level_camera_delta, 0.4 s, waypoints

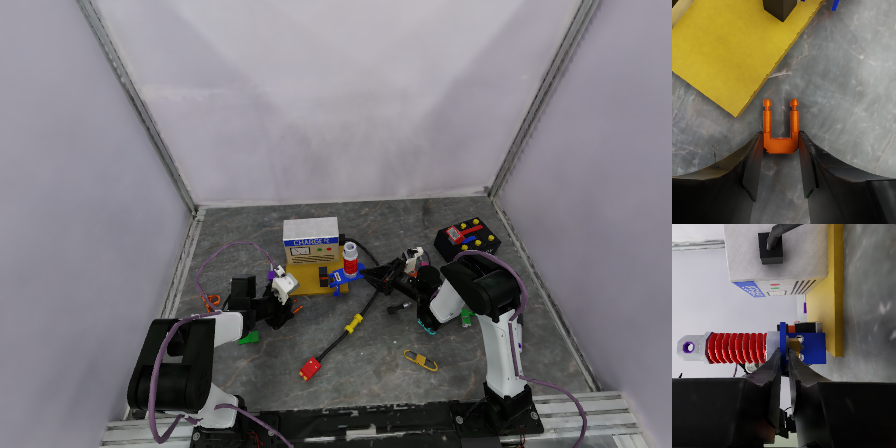R 78 810 511, -78 6 62, 3 100 -5, 6. L -156 873 424, 60 61 52, 65 0 -76, 38. Camera 893, -1 76 66, 100 2 0

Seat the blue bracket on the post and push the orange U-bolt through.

R499487500507500503494 L507442530497530504462
